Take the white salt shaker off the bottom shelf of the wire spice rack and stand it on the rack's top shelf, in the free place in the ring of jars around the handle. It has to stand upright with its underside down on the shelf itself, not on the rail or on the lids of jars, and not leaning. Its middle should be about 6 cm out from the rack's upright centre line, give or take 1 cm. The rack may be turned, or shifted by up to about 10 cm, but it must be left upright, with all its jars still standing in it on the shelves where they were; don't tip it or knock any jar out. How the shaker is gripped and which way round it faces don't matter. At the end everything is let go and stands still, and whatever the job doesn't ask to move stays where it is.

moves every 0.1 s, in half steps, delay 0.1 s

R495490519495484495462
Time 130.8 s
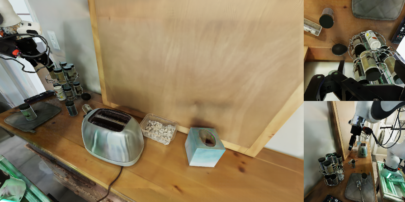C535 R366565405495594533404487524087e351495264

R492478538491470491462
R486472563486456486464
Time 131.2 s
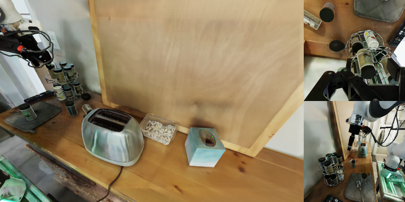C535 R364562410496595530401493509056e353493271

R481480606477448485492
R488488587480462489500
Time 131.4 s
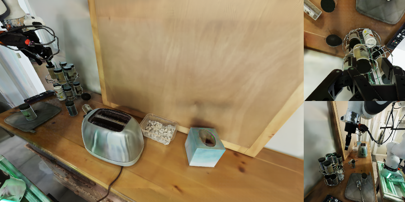C535 R362561416496597525400497496048e355491279

R488492587482462489500
R486492589482458487500
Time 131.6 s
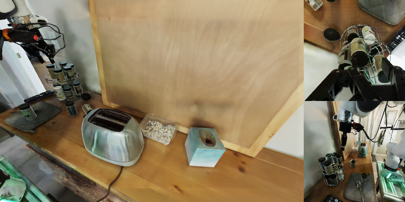C535 R361561422496598521401499488048e357490287

R489490571484464490500
R486492577484462488500
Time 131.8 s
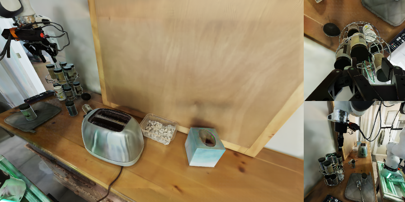C535 R360561427497598518402501478048e358489295

R489498581482458487500
R487502583481452485500
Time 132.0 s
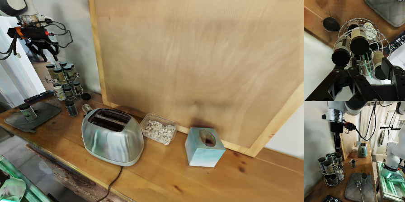C535 R359561432499599514405503470048e359490302

R487508581481450485500
R492506562484462488500
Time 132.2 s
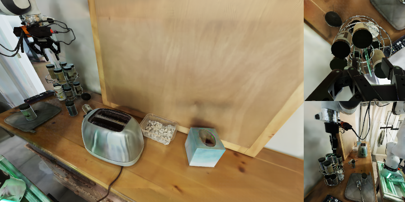C535 R358562437501599511409505458048e360491309

R498510549484460488500
R500512536484458486500
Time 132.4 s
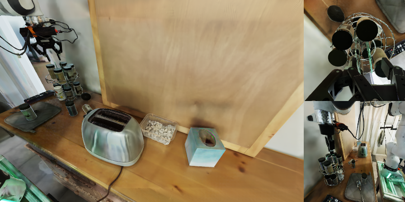C535 R357565441502600507414506450048e361492315

R502504526486466488500
R501508518491478493500
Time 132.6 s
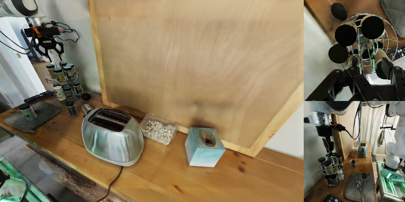C535 R357566442505600504419506442048e361493319

R502508512495488495500
R505508507497494496500
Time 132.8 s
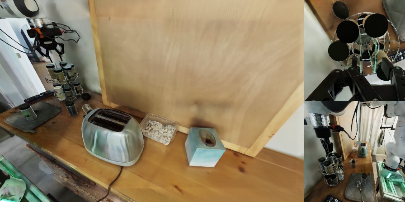C535 R357568443505600503421506439048e361494321

R507508505497496496500
R505504505
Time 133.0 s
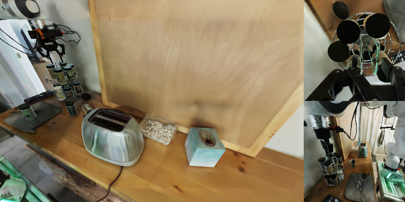C535 R357569443505600502421506439048e361494321

R505506505
R505508505
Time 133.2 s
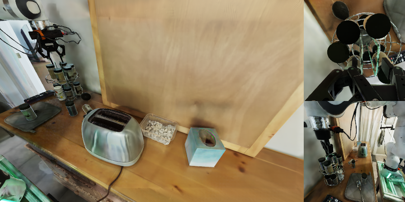C535 R357570443505600502421505439048e362494322

R505510505
R505508505
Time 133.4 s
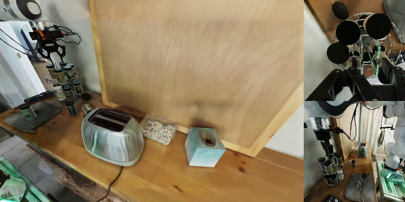C535 R357571443505600501421505439048e362494322

R505504505
R505500505
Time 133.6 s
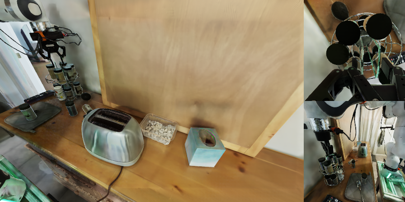C535 R357571443505600501421505439048e362494323

R505498505504496497500
R505498505504496497500
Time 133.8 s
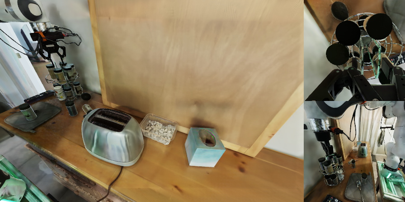C535 R357571444505600501421505439048e362494323

R503498504
hold
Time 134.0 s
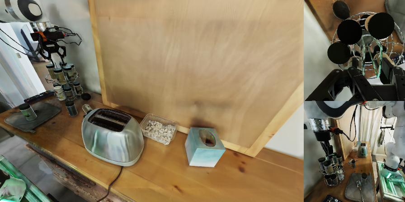C535 R358571444506600502422506438048e362494323

hold
hold
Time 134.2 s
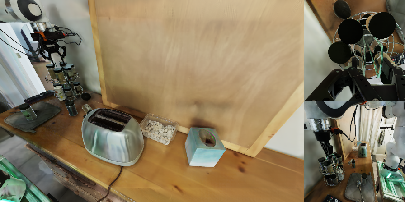C535 R358571444506600502422506437048e362494323

R501498496
R501498496
R501498496
R501498496
R502498498
R502498498
hold
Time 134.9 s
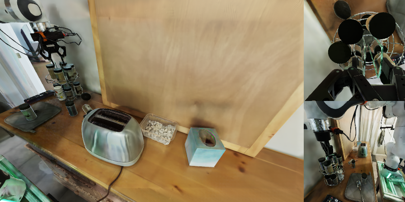C535 R358571444506600502422506437048e362494322

hold
hold
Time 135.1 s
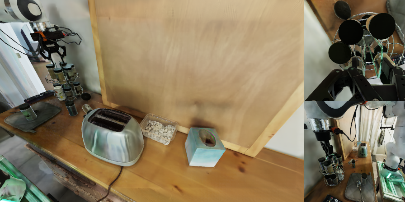C535 R358571444507600502422507437048e362494322

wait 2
R495500497
R493500495
R493500495500500500460
R495500497500500500460
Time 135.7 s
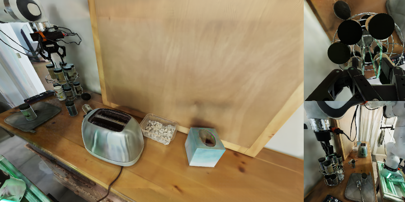C535 R357571444507600502422507437046e361494322

R498500498500500500460
R498500498500502500463
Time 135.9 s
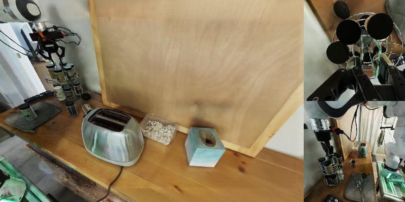C535 R357571444507600502423507437030e361494322

R498500498500502500469
R498500498500502500469
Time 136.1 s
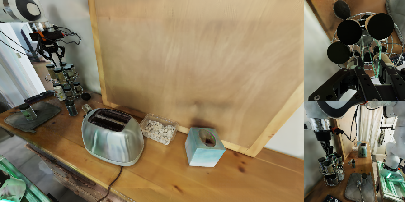C535 R357571444507600502423507437030e361494322

R498500498500502500469
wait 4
R498500498500486500490
R498500498500472500490
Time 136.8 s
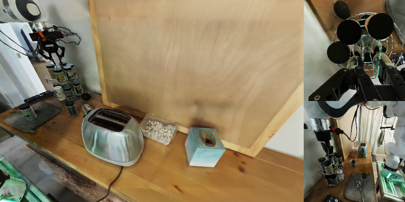C535 R357571443507600503423507437030e361494322

R498500498500454500490
R498500498498442500490
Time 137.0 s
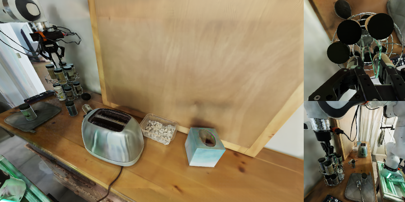C535 R357571443507600503428507430030e361494321

R500502498498430502490
R500502498498424502490
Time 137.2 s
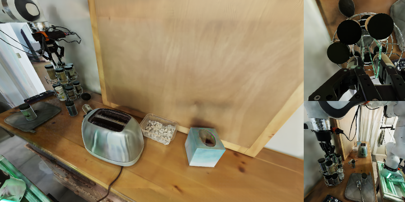C535 R357571443507600504440507420030e361494321

R500502498499418504490
R500500498499416504490
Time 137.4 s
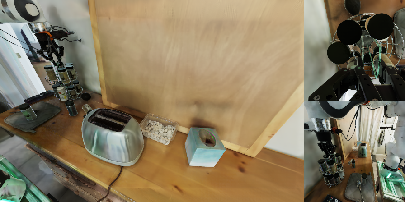C535 R357571443507600504453507412030e361493320

R500500498499414504490
R499500496499412504490
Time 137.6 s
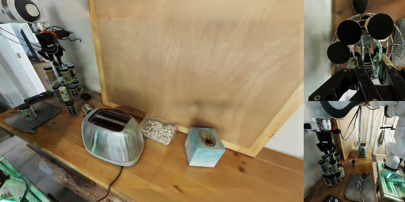C535 R357571443506600506477507403030e361493319

R499500496499414504490
R499500496499416504490
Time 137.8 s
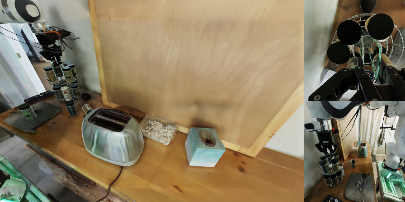C535 R357571443505600507498507400030e361493319

R499500496499420504490
R499500496499424504490
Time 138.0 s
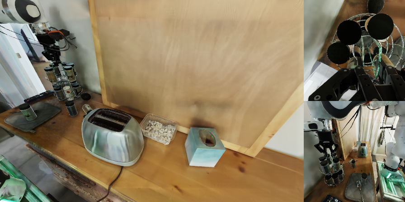C535 R357571443503600507518506402030e361493318

R499500496499432504490
R499500496499440504490
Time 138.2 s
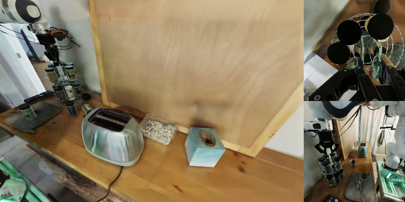C535 R357571443502600508535506406030e361493318

R500500498499458504519
R500500498499474504519
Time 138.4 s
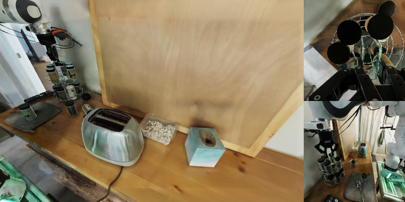C535 R357571443501600508546506411030e362493318

R500500498497486505519
R500500498499492506513
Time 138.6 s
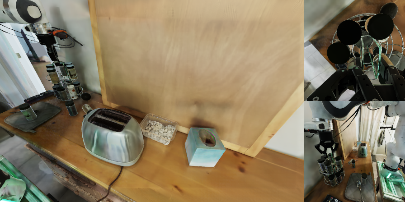C535 R357571443501600507549506413044e362493318

R500498500499494506500
R502498500499496504500
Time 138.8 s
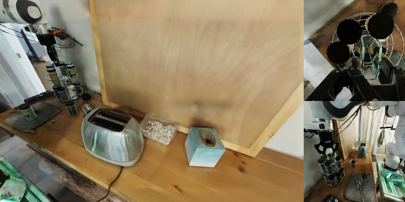C535 R357571443500600507550506414049e362493318

hold
hold
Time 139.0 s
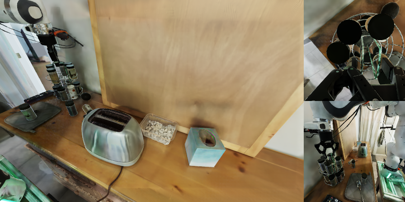C535 R357571443499600507551507414049e362493318

hold
hold
